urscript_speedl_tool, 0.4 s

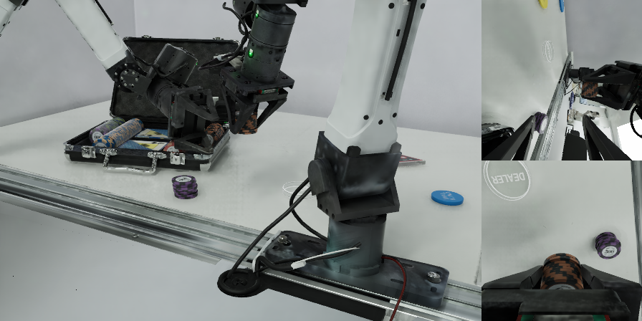R 10 196 764, -22 94 26, -77 0 -64, 39. L -55 235 838, 59 28 -76, 13 -96 -25, 66. Camera 318, 0 32 95, 100 -1 0

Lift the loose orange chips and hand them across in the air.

speedl(in_tool([-0.001, 0.001, -0.001, 0.00, 0.00, 0.00]), a=5) # right
rq_move(177) # right
speedl(in_tool([0.010, 0.002, 0.046, -0.22, 0.10, -0.13]), a=5) # left
rq_move(79) # left
